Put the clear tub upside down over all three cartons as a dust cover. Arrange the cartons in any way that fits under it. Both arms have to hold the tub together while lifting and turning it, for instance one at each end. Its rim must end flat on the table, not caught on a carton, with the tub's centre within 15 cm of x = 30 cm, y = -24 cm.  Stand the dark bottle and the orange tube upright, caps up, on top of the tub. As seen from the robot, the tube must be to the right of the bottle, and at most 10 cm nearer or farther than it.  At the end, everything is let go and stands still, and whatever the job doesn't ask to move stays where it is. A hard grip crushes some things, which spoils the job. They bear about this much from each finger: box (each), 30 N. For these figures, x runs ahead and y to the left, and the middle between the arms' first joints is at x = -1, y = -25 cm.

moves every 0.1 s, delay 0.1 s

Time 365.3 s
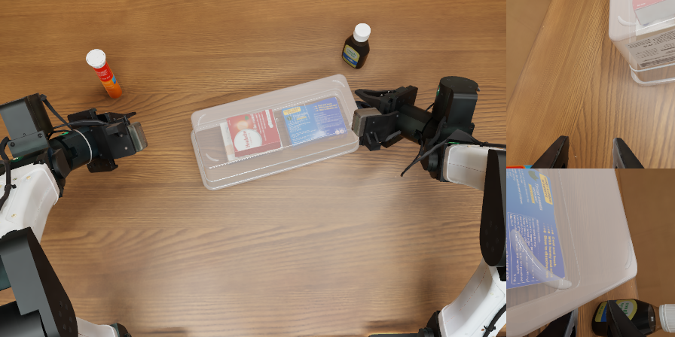C570 R548709360434543561506421561021 L446697344557556560530553421030

R535487532486527498507 L448499517482489498508
R535488532490525497500 L453501516486489500500
R536485534490525497507 L451500518486489501509
R536485536486526498507 L451501516482489498509
R535485534490524497500 L455505515485490500500
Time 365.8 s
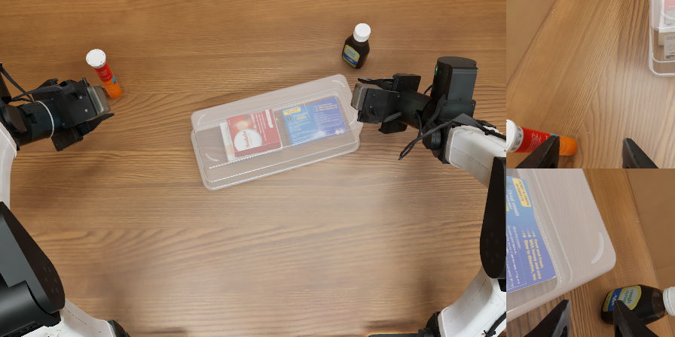C570 R549706364439555558518439577033 L435690349560562551540533414045

R535483536490524497508 L458513520484490500512
R536487534485526498508 L462519523479490498512
R536486538484527498510 L465529531477490497513
R536490538485527498507 L470536530477490497507
R535503532486524497500 L474536522480491499500
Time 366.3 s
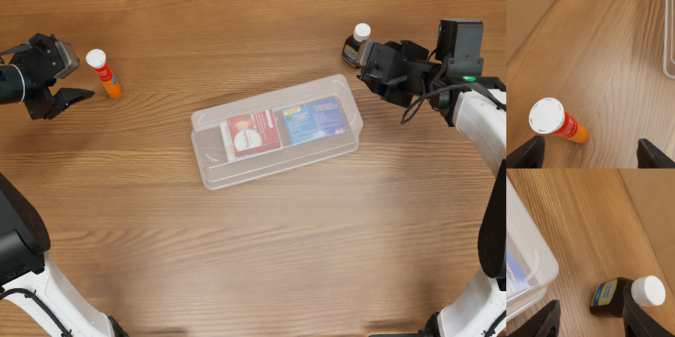C570 R550695372444562555533455583046 L427690361563564543547512412063

R534509529483524497507 L477534516483492501500
R532509530481525497507 L481531513485493502500
R531507532480526497510 L483528508487494504500
R531506532482525497507 L483528502489495505500
R533509528486522495500 L483527498490495506500
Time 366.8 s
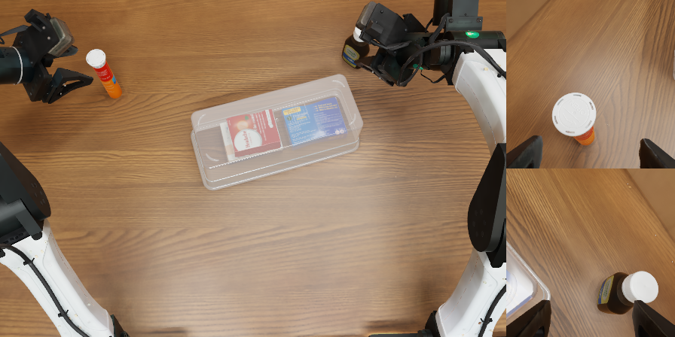C570 R549693377447572545547481586058 L426692367565565539550501413063

R534511525488521494506 L482526497491496506500
R533513523488520494506 L482526497491496506500
R532512524488519494500 L482526497491496506500
R532513523490518493500 L484525496492496506500
R532514522491517493500 L486518496494497505500
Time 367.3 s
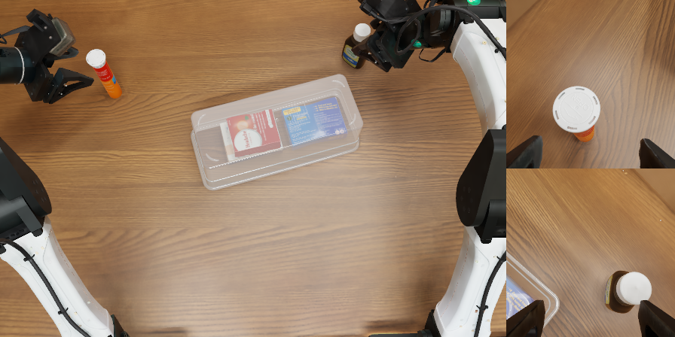C570 R549692381448577538557498582063 L425697367564568536551498414063

R532514521490517493500 L491509497497498504500
R532515519493515492500 L493505498498499503500
R533516517497513491500 L495503498
R533518514498511490500 L497501499
R533517513498510489500
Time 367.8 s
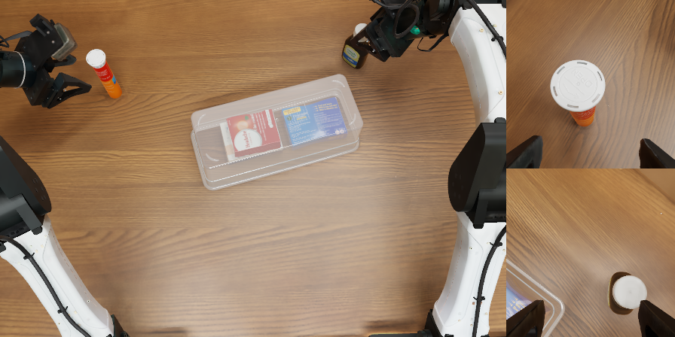C570 R549691383448578535562506578063 L423699366560572535552497415063

R533517513498510489500
R533518513499510489500
R530517510499509490500
R526513508499507491500
R522508507500506493500
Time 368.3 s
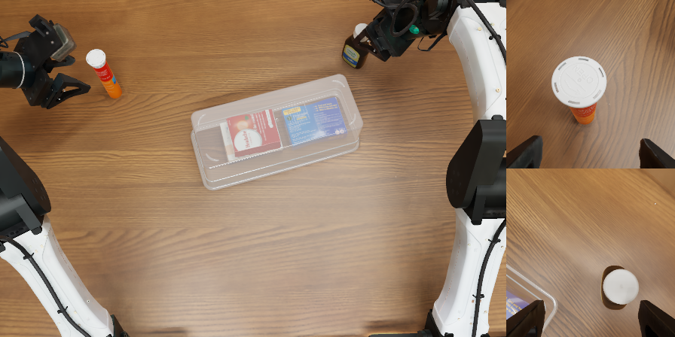C570 R552695385453581536565504576063 L423699366560572535553497415063

R516504505501504494500
R509500503501502496500
R503498502
R500498501
R499498500
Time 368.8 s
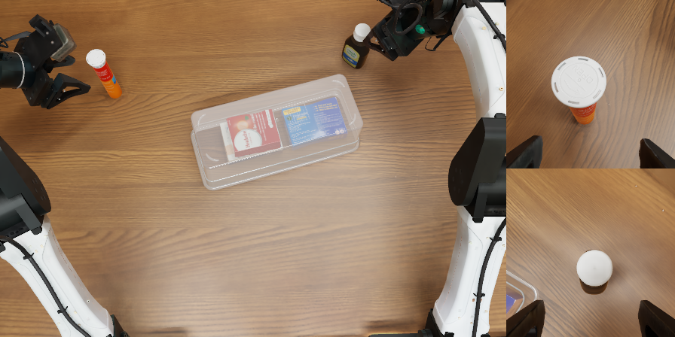C570 R557696386459583538568501573063 L423699366560572535553497415063

hold
hold
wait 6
R497502502 L501501503
R495505505 L501502507
R491513510 L505508510
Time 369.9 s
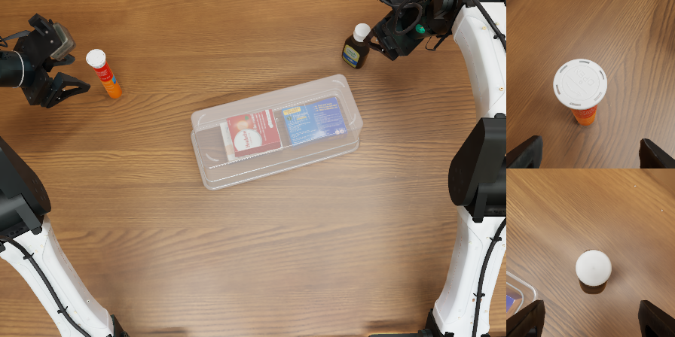C570 R557696386459583538568500573063 L422698367560572536553499415063

R487521514 L509516512
R487528512 L514521511
R484527508 L517521511
R485520506 L517518507
R489513505 L516521502496500498500
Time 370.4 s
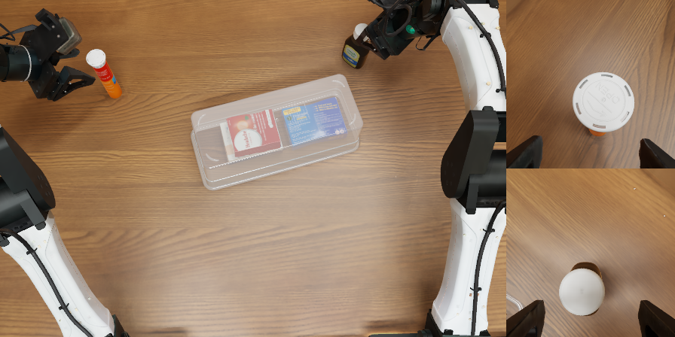C570 R554703391459583538568500573063 L425701371560571537553500415063

R492509504 L513521501496499498500
R494508504 L512521500496500498500
R493509503 L513519500496500499500
R493509503 L512518500496500499500
R493509501499500500493 L513519499496500499500
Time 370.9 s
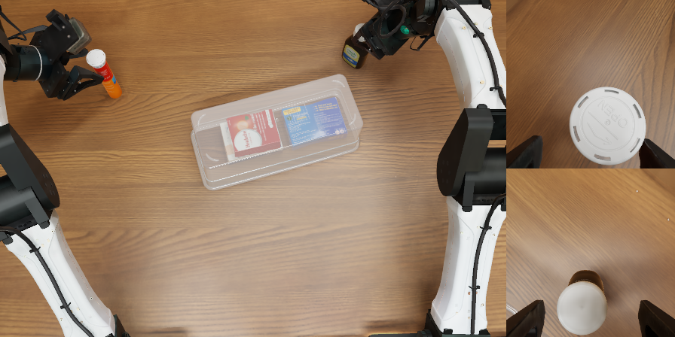C570 R553704392458582539568500573063 L427704373560571538553500415063

R494508501499500500493 L512519499496500499500
R495507500 L510518498496500499500
R495508499498500500489 L509514498496500499491
R495508499498500500489 L507514497496500499491
R495507499498500500495 L507514497496500499495
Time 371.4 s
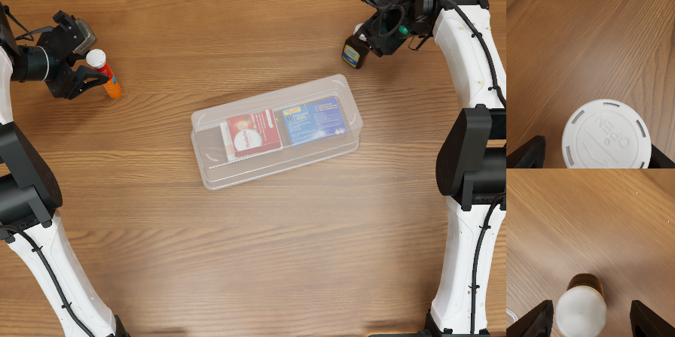C570 R553705392458582539568500573047 L428706374560570538554500416055

R496504500 L507514497496501500500
L507514497496501500500
L506512497497501500500
R501499500500501499490 L503508497498500500489
R501500499500501499490 L499504499499499501489
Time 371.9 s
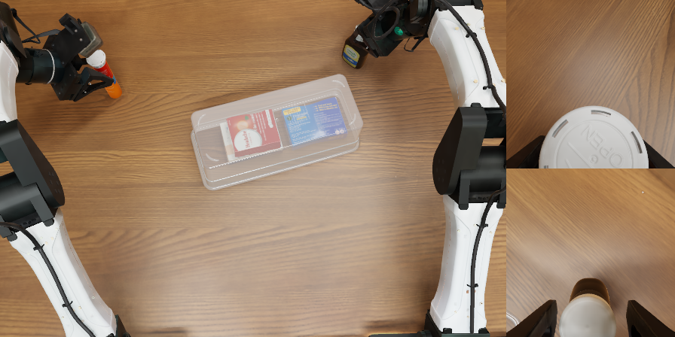C570 R551706393458583538568501573043 L431709373561571535553496415050

R501500499500500499495 L498500500500499501495
L498499500
L499498500
L499497500
R500500499500500500477 L499497501501500500490
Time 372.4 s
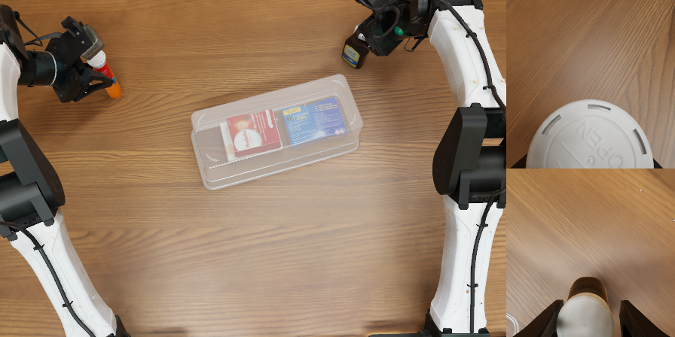C570 R552707393459583538569501573038 L430710373561572535553496415045

R500499499500500500477 L499496501501500500490
R500500498500500500486 L500496501501500500495
R500499499500500500487 L499496501
R500500498500500500487 L499496501
L500497501
L499497501501500500478
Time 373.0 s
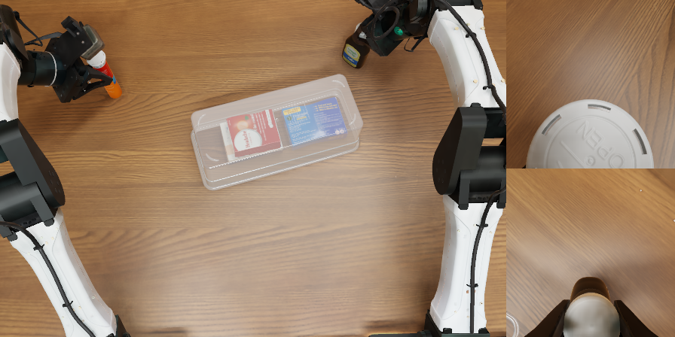C570 R552707393459583538569500573030 L430710373561572535553496415035

L500497501501500500478
L500497500501500500486
L500497500501500500486
L500497500501500500486
L500497500
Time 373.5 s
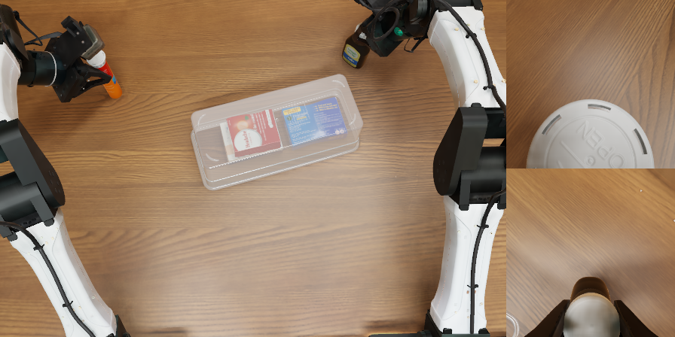C570 R552707392459583538569500573030 L430710373560572535553496415027

L500497500
L500497500
L500498500
L500498500
L500498500
L500498500
L500498500
L500498500
L500498499
L500498500
L501498500
L500498500
L500492500
L500486500
L502469500500499500490
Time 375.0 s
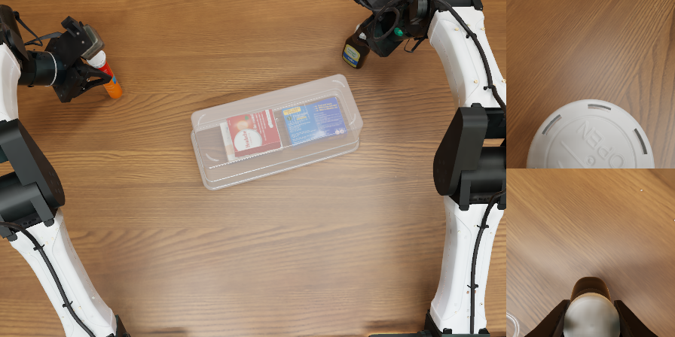C570 R552707392459583538569500573030 L431710372561572534553495415027

L503452502502497501490
L512438503505494502490
L523432501505492502490
L536446496502493501490
L542468494499494500490
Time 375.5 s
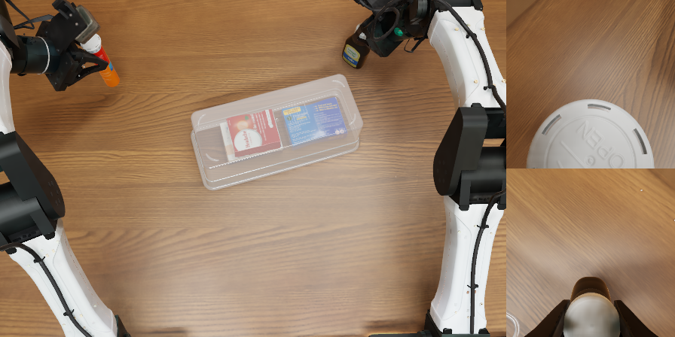C570 R552707392459583538569500573030 L436688371558570541558500418027

L542488491496494500490
L526501493494495500490
L525499493495495500490
L528494495497495501490
L537490492498496501490
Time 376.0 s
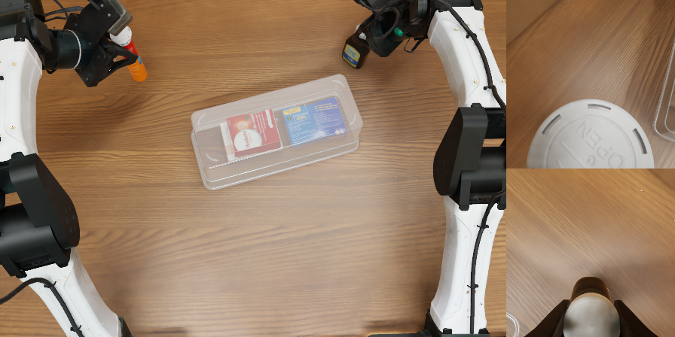C570 R552707392459583538569500573030 L450685368557571541561497421027

L531489495499497501490
L530489494499497501490
L529492494498496501490
L535492493498495501490
L529493495499496501490
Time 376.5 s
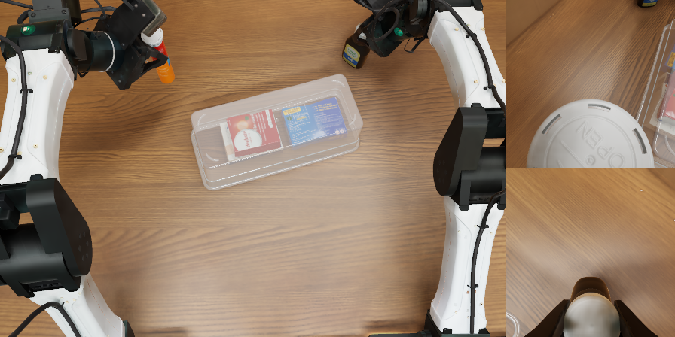C570 R552707392459583538569500573030 L465680364557571542561497421027

L529492495498496501490
L529493495498495502490
L535492494499495502490
L528494496499496502490
L527492496499495502490
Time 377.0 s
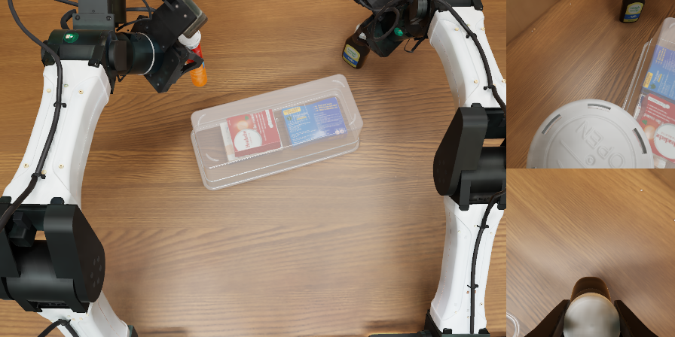C570 R552707392459583538569500573030 L480676360557571542562497421027

L528492497499495502490
L535490495500495502490
L527492497500495502490
L526493497501494502490
L528496497500493502490
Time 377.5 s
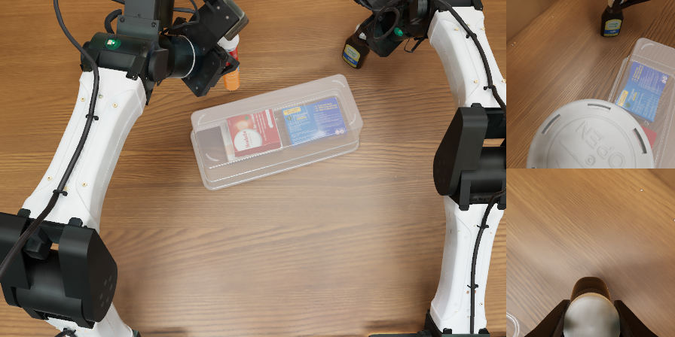C570 R552707392459583538569500573030 L493672357556571542563496423027

L536497495500493502490
L526499496500494502490
L525502497500493502490
L526505497500491502490
L533506495501491502490
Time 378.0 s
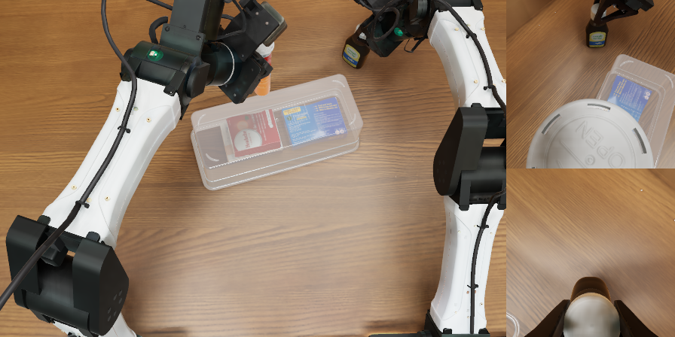C570 R552707392459583538569500573030 L507672354554572544566497425027

L526506495500492502490
L524508497500491502490
L523510499501490502490
L525513499501491503490
L516513499500493503490
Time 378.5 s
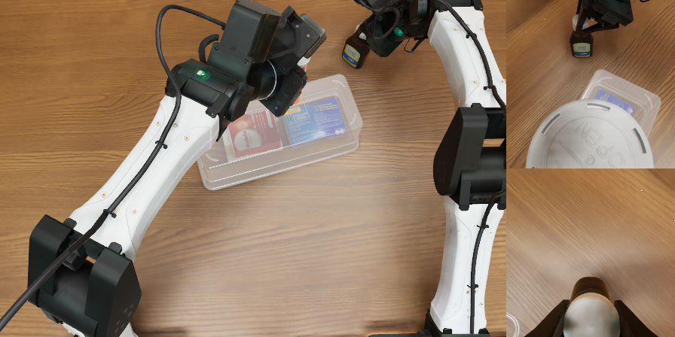C570 R552707392459583538569500573030 L521674349552571547569497428027

L507518504500493503490
L502525507500493503490
L503527505499494504490
L504524503499496504490
L503522505499497503490
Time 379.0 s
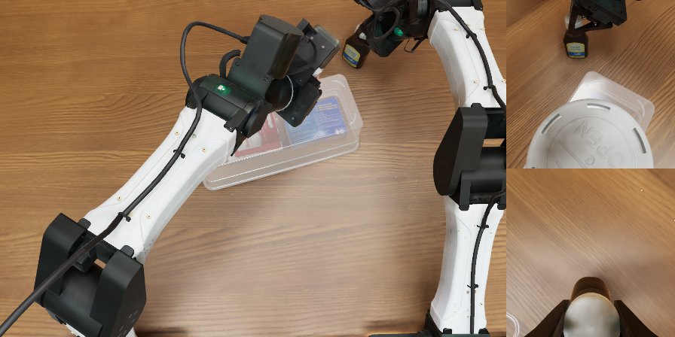C570 R552707392459583538569500573030 L523677348551571549572497430027

L501523506499497504490
L500524506499497504490
L500525506499497504490
L500525505499497504490
L500524505499497504490
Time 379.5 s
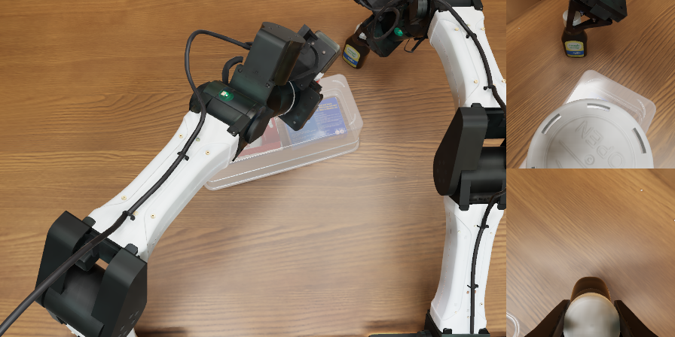C570 R552707392459583538569500573030 L524680348551570550572497430027

L500523506499497504490
L500520505499497504490
L500519505499497504490
L500518505498498504490
L501516506499498504490
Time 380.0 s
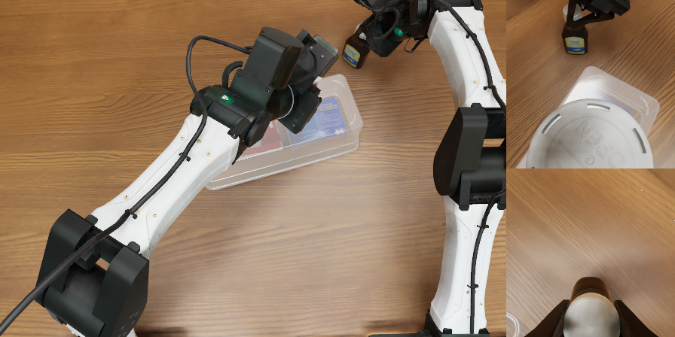C570 R552707392459583538569500573030 L523682348551570550572497431027

L501516506499498504490
L501516506499498504490
L501514505499498503490
L501507504
L501501503
